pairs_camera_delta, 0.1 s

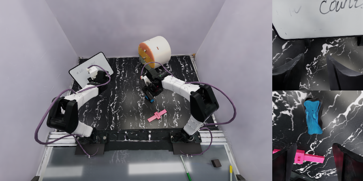R 121 41 865, -19 32 93, 75 -56 35, 63. L -293 -54 883, -56 -31 77, 77 -53 34, 42. Camera 851, 0 -51 -86

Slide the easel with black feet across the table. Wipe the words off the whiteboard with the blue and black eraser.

R: position x=-6 y=-2 z=+2 rotation rx=-0.5 ry=+0.4 rz=-3.1 grip=+1 | L: position x=-8 y=-9 z=+0 rotation rx=+2.0 ry=-2.4 rz=-3.1 grip=-1
